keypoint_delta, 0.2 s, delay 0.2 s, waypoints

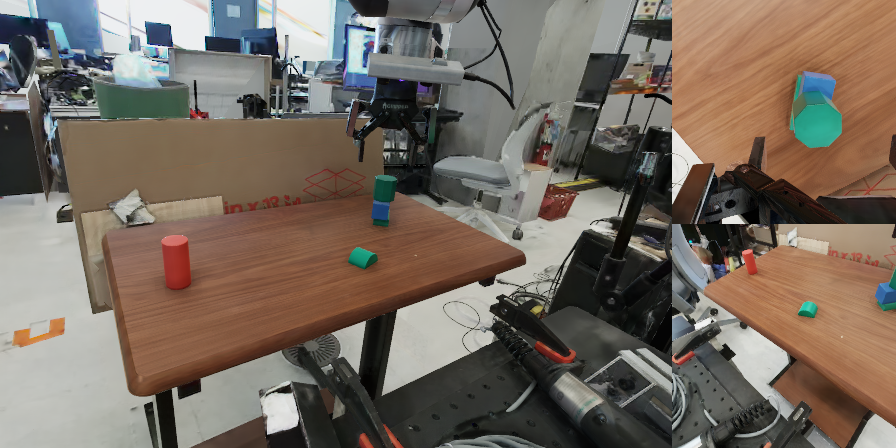R 103 166 672, 0 100 0, -100 0 -2, 88. Camera 275, 3 40 92, 100 -8 0

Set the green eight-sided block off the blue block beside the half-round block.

R502542495501499508502500493
